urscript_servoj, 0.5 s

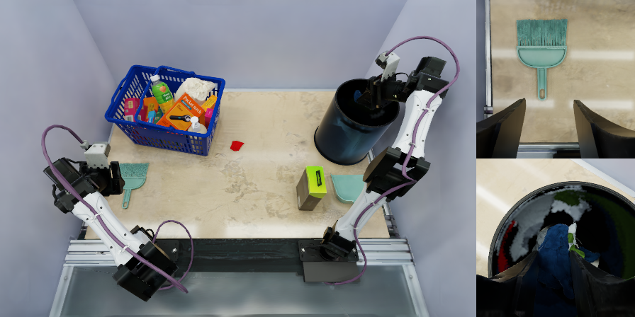R joints -28 113 124 -66 -47 -47, 452 -423 293, 68 47 -56, 57 -82 -1, 37. L joints 48 49 49 -55 31 37, 187 406 192, 71 1 -71, 1 -100 0, 55. Camera -163 9 978, 48 -1 -88, 0 -100 1
servoj([-0.4896, 1.9804, 2.1625, -1.1536, -0.8270, -0.8196]) # right
rq_move(148) # right
servoj([0.8297, 0.8571, 0.8616, -0.9661, 0.5461, 0.6405]) # left
rq_move(97) # left

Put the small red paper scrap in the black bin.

servoj([-0.4779, 1.9722, 2.1664, -1.1517, -0.8167, -0.7974]) # right
rq_move(0) # right
